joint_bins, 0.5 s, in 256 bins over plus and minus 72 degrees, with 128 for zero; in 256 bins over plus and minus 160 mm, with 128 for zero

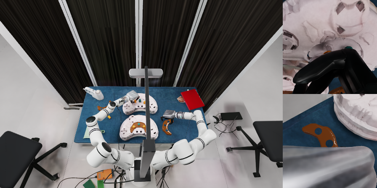R joints 27 -95 72 -45 -52 -63 -90, 368 -223 45, -46 20 -87, 49 87 -6, 64, tips -18 85 129, -29 137 144, -35 81 101, -52 80 94, -58 82 63. L joints -53 -99 -56 -52 33 -12 88, 547 63 103, -8 -27 -96, 69 -71 14, 17, tips 8 94 119, 24 110 143, 29 81 93, 42 77 76, 60 72 74. Camera -174 23 1278, 56 -1 -83, 1 -100 2

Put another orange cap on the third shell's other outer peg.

129 127 129 133 129 126 124 178 128 128 128 128 128 128 128 128 128 128 128 128 128 128 128 127 126 126 132 129 126 131 0 128 128 128 128 128 128 128 128 128 128 128 128 128 128 128
